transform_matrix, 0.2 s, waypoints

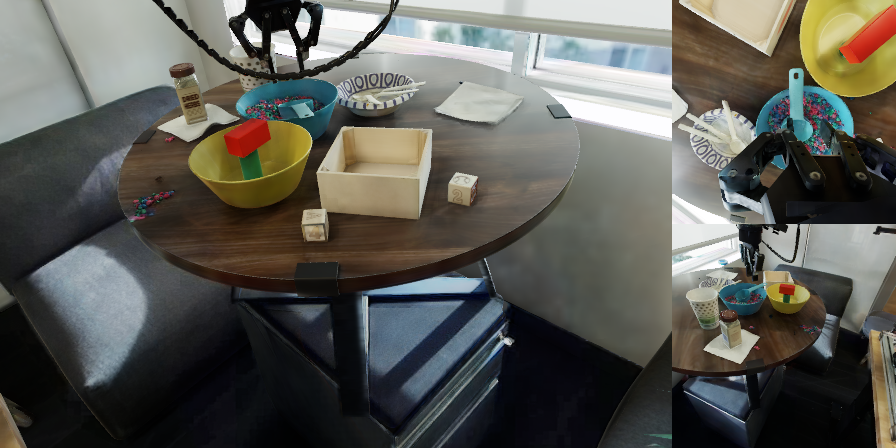R 659 4 124, 2 -4 -100, -83 55 -3, 41. Camera 227 -580 371, 51 61 -61, 71 -70 -11
matrix: -0.554 -0.833 0.015 0.659 -0.832 0.553 -0.037 0.004 0.023 -0.033 -0.999 0.124; gripper: 0.041

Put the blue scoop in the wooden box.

matrix: -0.525 -0.851 0.000 0.662 -0.851 0.525 0.003 -0.001 -0.002 0.001 -1.000 0.121
